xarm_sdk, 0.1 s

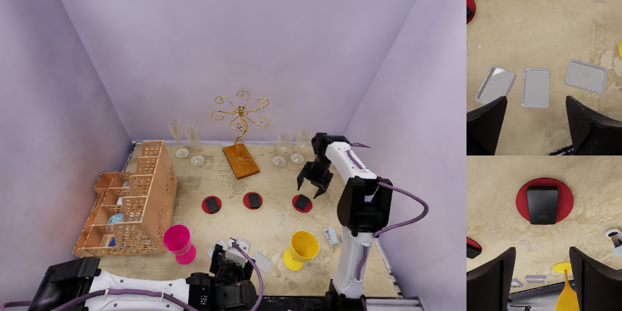R 394 -309 93, -1 0 -100, -59 -81 0, 63. L 133 -2 98, 80 -31 -51, -37 -93 -2, 70. Camera -54 9 814, 67 -1 -74, -1 -100 0
right.set_servo_cartesian([393.6, -309.0, 93.1, 179.9, 0.5, -36.0])
right.set_gripper_position(611)
left.set_servo_cartesian([133.5, -1.8, 98.4, -178.1, -59.4, -23.1])
left.set_gripper_position(684)

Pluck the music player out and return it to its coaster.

right.set_servo_cartesian([392.5, -309.9, 93.1, 179.5, 1.0, -35.6])
right.set_gripper_position(617)
left.set_servo_cartesian([133.4, -1.8, 98.3, -178.1, -59.4, -23.1])
left.set_gripper_position(683)
